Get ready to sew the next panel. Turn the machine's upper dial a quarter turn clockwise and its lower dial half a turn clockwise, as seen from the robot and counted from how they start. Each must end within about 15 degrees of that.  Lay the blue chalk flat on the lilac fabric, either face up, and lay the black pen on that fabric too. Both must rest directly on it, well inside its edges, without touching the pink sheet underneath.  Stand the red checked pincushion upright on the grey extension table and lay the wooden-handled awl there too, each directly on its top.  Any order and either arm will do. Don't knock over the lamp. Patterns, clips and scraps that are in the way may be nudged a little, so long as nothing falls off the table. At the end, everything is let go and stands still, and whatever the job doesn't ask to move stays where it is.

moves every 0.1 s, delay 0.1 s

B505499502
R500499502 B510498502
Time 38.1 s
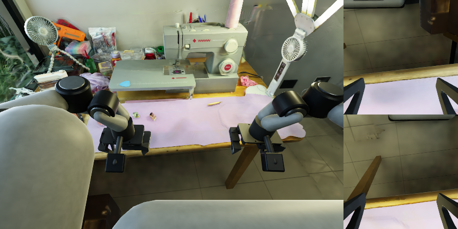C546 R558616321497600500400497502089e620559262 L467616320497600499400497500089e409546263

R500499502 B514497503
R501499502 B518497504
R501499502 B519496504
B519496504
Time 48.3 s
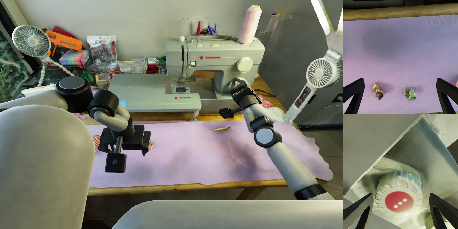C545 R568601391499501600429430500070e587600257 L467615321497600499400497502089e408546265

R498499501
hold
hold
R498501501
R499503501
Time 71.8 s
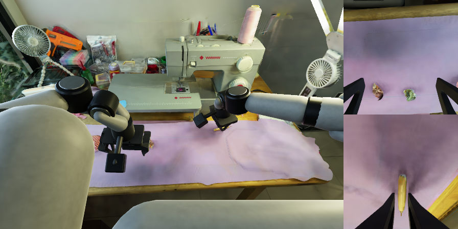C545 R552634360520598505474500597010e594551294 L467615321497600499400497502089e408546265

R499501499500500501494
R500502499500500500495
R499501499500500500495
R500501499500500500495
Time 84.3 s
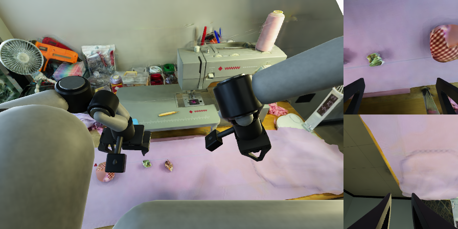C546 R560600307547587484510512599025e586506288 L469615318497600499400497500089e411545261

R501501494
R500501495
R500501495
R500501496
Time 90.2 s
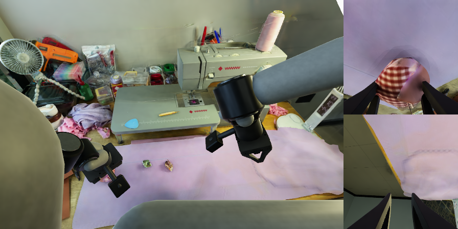C546 R560600306547586483511513599025e587506288 L448631311482597517429499430047e416519253

L500484501
L500482502
L502483502
L502482502
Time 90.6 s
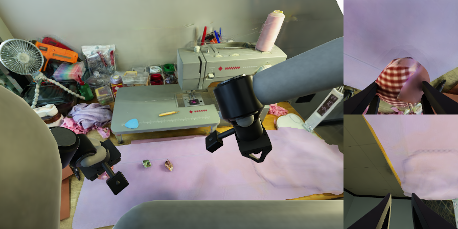C546 R560600306547586483511513599025e587506288 L448626312482597517429499430047e416516251

L502482503
L501482502
L502482502
L502485502
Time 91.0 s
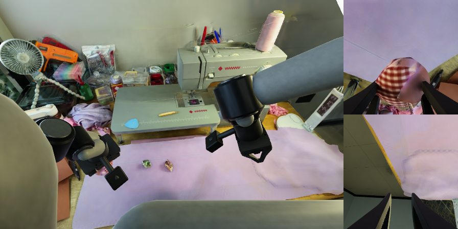C546 R560600306547586483511513599025e587506288 L449620312482597517429499430047e417514248

L502485503
L503484502
L503482504
L503482504
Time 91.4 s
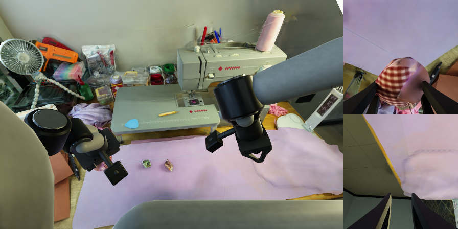C546 R560600306547586483511513599025e587506288 L449615314482597517429499430047e417512246

L503483503
L503483503
L502487502e505491496
L502487502e505491496
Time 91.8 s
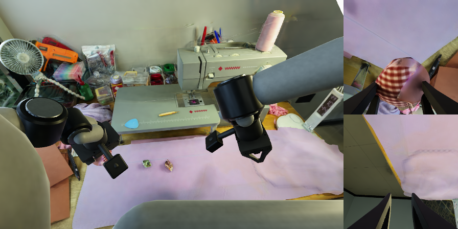C546 R560600306547586483511513599025e587506288 L450610315483597517429499429047e418510244

L503485504
L504485506
L502491502
L501497499
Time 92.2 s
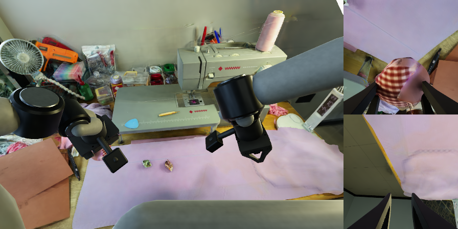C546 R560600306547586483511513599025e587506288 L450606316482597517429500429047e419507243

L501498499
L501498499
L501498499
L501498499
L502499499
L501499499
hold
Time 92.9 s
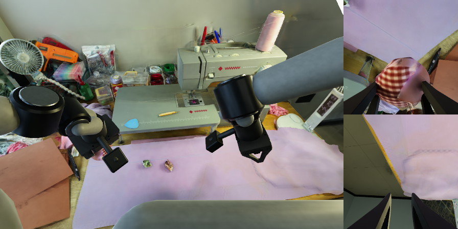C546 R560600306547586483511513599025e587506288 L451605316482597517429499430047e419507243

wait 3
L499500505500500501490e500501504
L496501518500501503490e499504517
L494501539501503506490e499509533
L496502556501504507490e501516548
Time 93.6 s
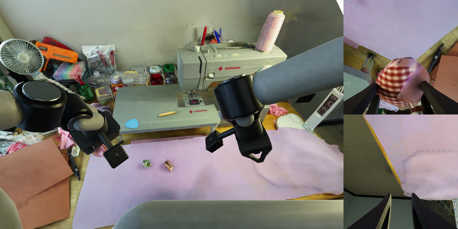C546 R560600306547586483511513599025e587506288 L449604323478596518428497430046e419509249

L507504565500504506490e504523557
L519503572500502503490e509530562
L531504570500501499490e514535561
L539505564499499496490e519537556
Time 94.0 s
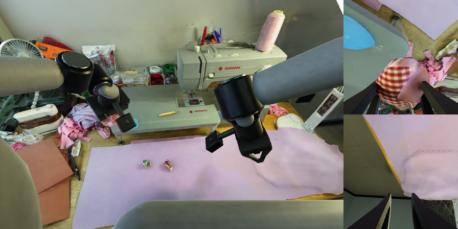C546 R560600306547586483511513599025e587506288 L453602353473594521427494432046e422518270

L541507554498498494490e522537549
L540508542497497492490e522535539
L533509528497497493490e518528528
L521509514497498495490e512519517
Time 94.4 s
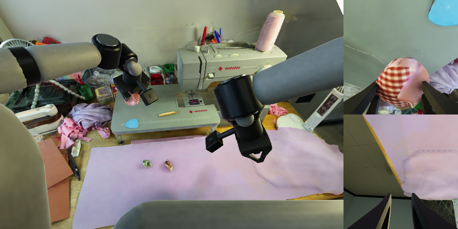C546 R560600306547586483511513599025e587506288 L466602370479596519429499429046e428529285

L510507504e506509507
L502504501
L498503501
L498503501
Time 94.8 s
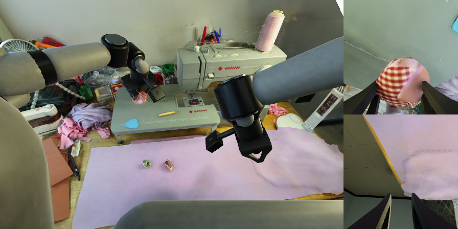C546 R560600306547586483511513599025e587506288 L470603372482597517430500429046e431533288

L499502501
L499502500
hold
hold
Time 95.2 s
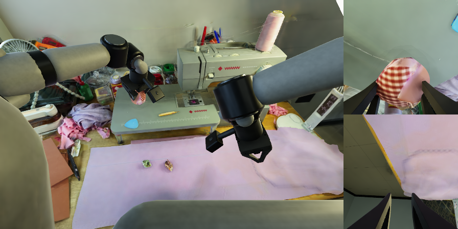C546 R560600306547586483511513599025e587506288 L469604372482597517430500429046e431533288

hold
L500506501
L500512501
L501513500
L502512499
L501512500
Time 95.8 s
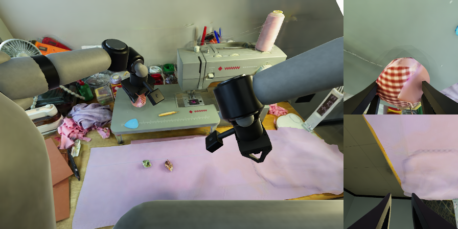C546 R560600306547586483511513599025e587506288 L469608372483597516430500428046e431535289

L501510499500500500531
L501506499500500500531
L502503499501500501522
L501502499
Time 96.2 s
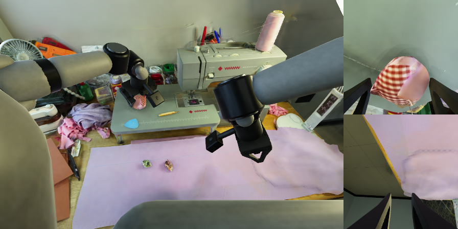C546 R560600306547586483511513599025e587506288 L469610373482597517431500428075e431536289

L502502499
L502501499
L502501499
L502495499
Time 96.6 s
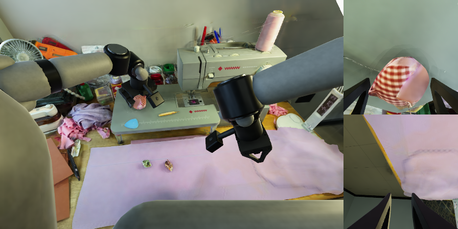C546 R560600306547586483511513599025e587506288 L469610372482597516431499428075e431536289

L502488499
L500488499
L498486499
L496485498
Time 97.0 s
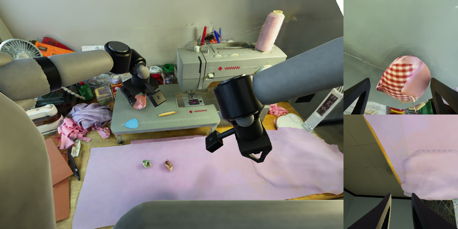C546 R560600306547586483511513599025e587506288 L471608372482597518430500429075e431535289

L497482499
L498482499
L498487500
L498486500e501488498
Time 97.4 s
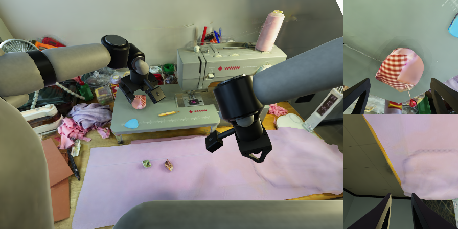C546 R560600306547586483511513599025e587506288 L470603371482597517430500429075e431531288

L498484499e501486498
L497487501
L496494501
L497499499
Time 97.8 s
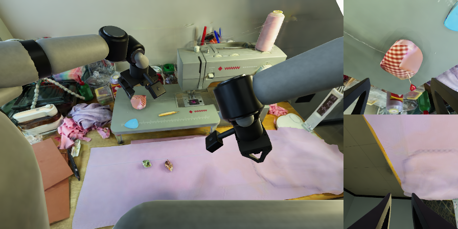C546 R560600306547586483511513599025e587506288 L471598371482597518430500429075e431528287

L497500499
L497500499
L497500499
hold
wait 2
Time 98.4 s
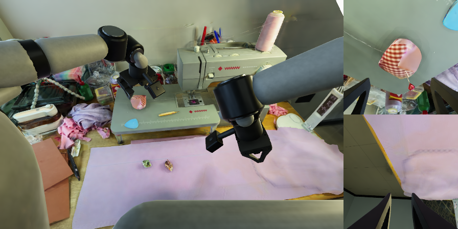C546 R560600306547586483511513599025e587506288 L470598371482597518430500428075e430528287

hold
L500500499499502499500e499500499
L499501494498507499500e496499496
L497502487498513499500e492497492
L496503481497517498500e489495487
L497504473495521497500e488495485
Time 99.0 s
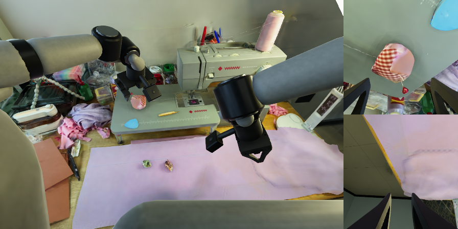C546 R560600306547586483511513599025e587506288 L469599367484597517422498438075e429527285

L497504468494522496500e487494484
L496504465494521496500e488494483
L496502466494519496500e489494484
L497502471495515496500e492496488
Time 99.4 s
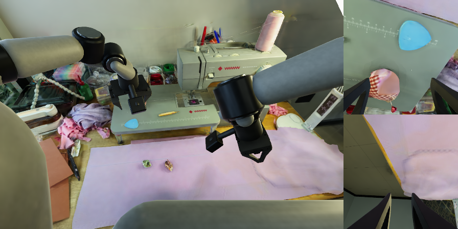C546 R560600306547586483511513599025e587506288 L468600355493599512407498464075e424525279

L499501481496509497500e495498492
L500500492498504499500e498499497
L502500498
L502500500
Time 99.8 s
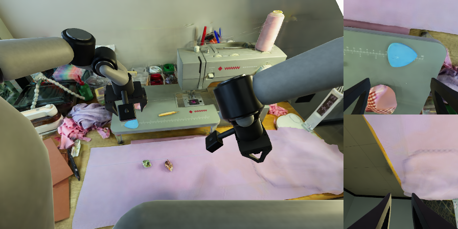C546 R560600306547586483511513599025e587506288 L466601349497600508404499474075e422524276

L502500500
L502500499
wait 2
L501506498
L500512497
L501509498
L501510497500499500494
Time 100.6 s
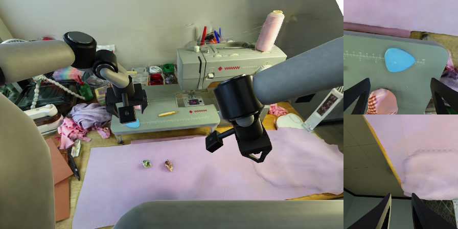C546 R560600306547586483511513599025e587506288 L467603348498600507403500475075e422525276

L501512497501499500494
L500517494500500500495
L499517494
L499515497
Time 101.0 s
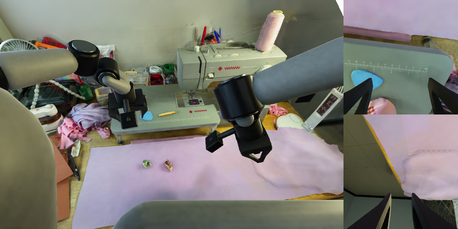C546 R560600306547586483511513599025e587506288 L467608347497600508403499474069e422527276

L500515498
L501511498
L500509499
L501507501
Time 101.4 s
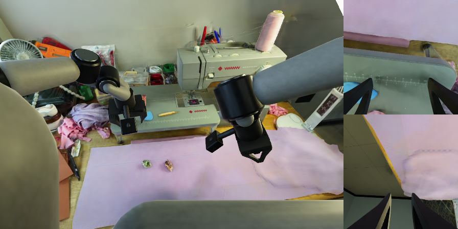C546 R560600306547586483511513599025e587506288 L466612346497600508403499474069e422529276

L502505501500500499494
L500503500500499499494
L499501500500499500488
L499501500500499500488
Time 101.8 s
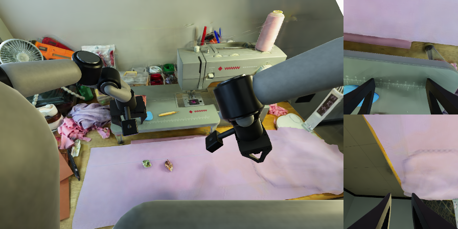C546 R560600306547586483511513599025e587506288 L467613346498600508403500475059e422529277

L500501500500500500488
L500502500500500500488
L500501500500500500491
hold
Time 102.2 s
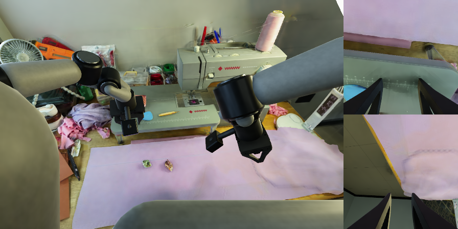C546 R560600306547586483511513599025e587506288 L467613346498600508403500474041e422529277

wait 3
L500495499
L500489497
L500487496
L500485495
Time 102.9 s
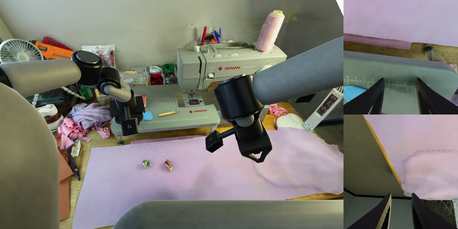C546 R560600306547586483511513599025e587506288 L467612345498600507403500474039e421528276

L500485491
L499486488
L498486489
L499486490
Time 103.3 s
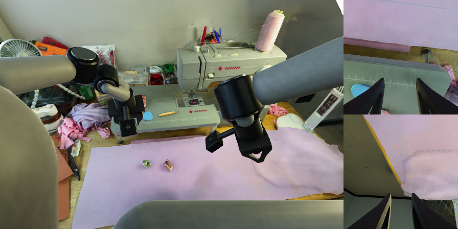C546 R560600306547586483511513599025e587506288 L468609341499600507403501475039e420525273

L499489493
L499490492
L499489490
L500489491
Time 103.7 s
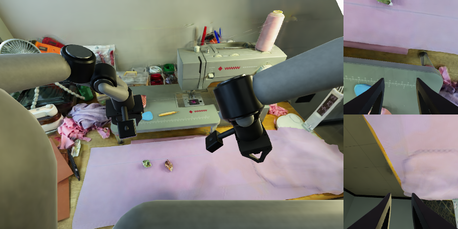C546 R560600306547586483511513599025e587506288 L468606338499600507403500475039e420523270

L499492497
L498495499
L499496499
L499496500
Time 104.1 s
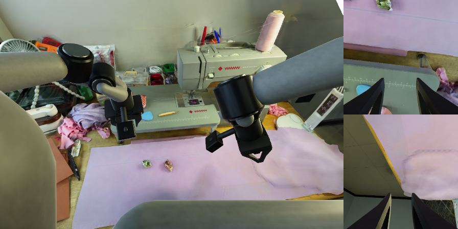C546 R560600306547586483511513599025e587506288 L468605336498600508403500474039e419521269

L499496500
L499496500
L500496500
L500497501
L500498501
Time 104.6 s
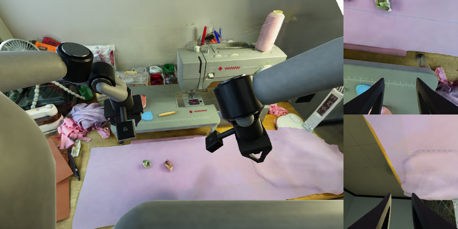C546 R560600306547586483511513599025e587506288 L468604336498600508403500475039e419521269

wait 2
L503499505
L506500511
L507499512
L506500513501499499514
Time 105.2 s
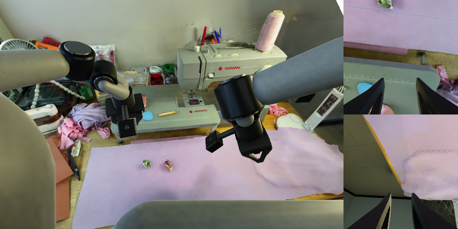C546 R560600306547586483511513599025e587506288 L469603338497600508403499475039e420522271

L506501513500499500514
L507501516500500500508
L509502514
L509502512
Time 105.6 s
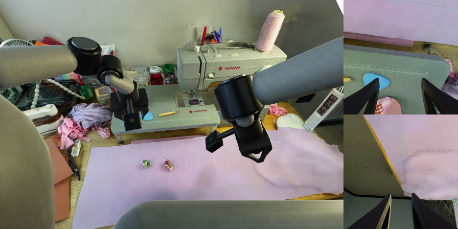C546 R560600306547586483511513599025e587506288 L471603344497600509403499474052e422524274

L507502510
L506502510500500499510
L505502510500499499510
L505502509500500500506
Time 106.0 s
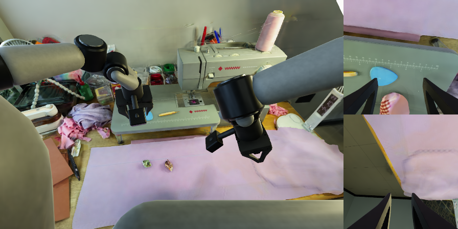C546 R560600306547586483511513599025e587506288 L474603348497600509403500474061e423526278

L506502508
L505502508
L504502507
L503502507
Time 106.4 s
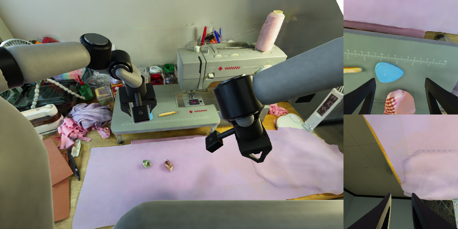C546 R560600306547586483511513599025e587506288 L475603350497600509403499474061e425527280

L503502506
L503502506
L503502505
L503502505
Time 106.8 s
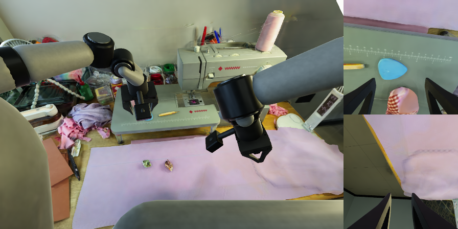C546 R560600306547586483511513599025e587506288 L476603352497600509403499474061e426528282

L501502504
L501502504499499499505
L502502504499499500505
L503502505
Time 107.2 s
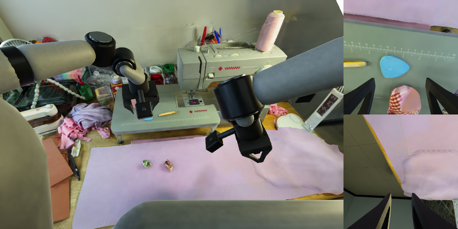C546 R560600306547586483511513599025e587506288 L477603354497600508404499474065e427529283

L504501505
L503501505
L503502505
L503502504
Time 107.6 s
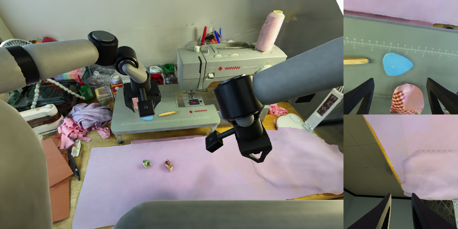C546 R560600306547586483511513599025e587506288 L478603355497600508404499474065e428529284

L502502503
L501502501
hold
hold
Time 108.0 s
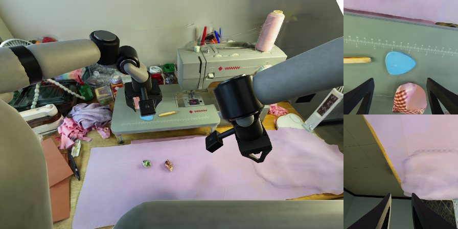C546 R560600306547586483511513599025e587506288 L478603356497600508404499474065e428530285

hold
hold
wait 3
L499506500
L499512500
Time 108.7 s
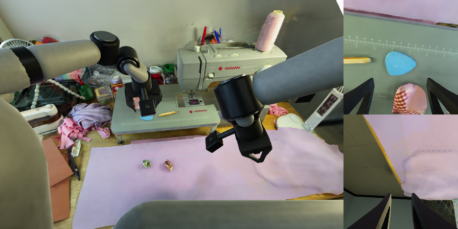C546 R560600306547586483511513599025e587506288 L478604356497600508404499473065e428531285

L500513500
L501514500500500499496
L501514500
L501517499
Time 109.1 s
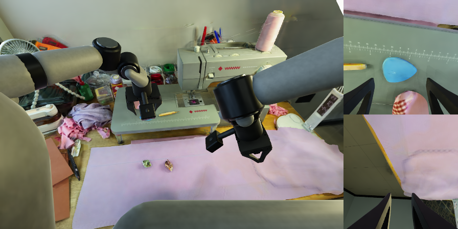C546 R560600306547586483511513599025e587506288 L478609356497600508404499474062e429533286

L501514499
L501511500
L501506500500499499494
L501503499500499499494
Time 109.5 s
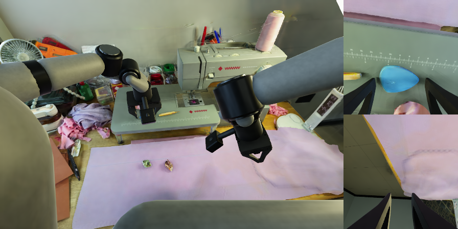C546 R560600306547586483511513599025e587506288 L478613356497600508404499474059e429535286

L501501499501500500488
L502501499501500500488
L501502499500500500488
L502501498500501499492
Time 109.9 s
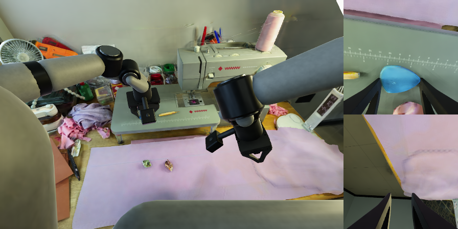C546 R560600306547586483511513599025e587506288 L478613357497600508404499473047e429535286

L501501498500500499494
L501502498500500500494
L501496496499501500504
L500490495
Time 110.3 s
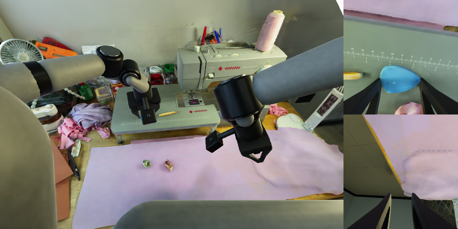C546 R560600306547586483511513599025e587506288 L478613356498600509404500473047e429535286

L499486496
L499485495
L500486492
L499489489
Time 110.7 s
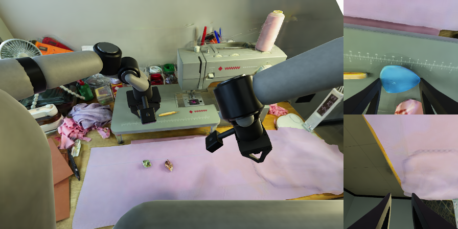C546 R560600306547586483511513599025e587506288 L479610353499600508403501474047e428532285

L498489490
L498488491
L498489493
L498489492
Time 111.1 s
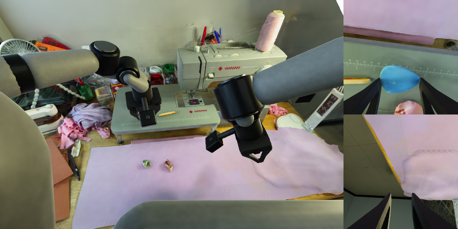C546 R560600306547586483511513599025e587506288 L480607348499600507403501475047e425529282

L498489491
L499490492
L498493498
L498496501
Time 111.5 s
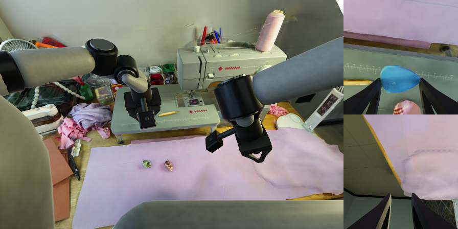C546 R560600306547586483511513599025e587506288 L480604345499600508403501474047e424527279

L498497501
L498497501
L499497501
L500498501
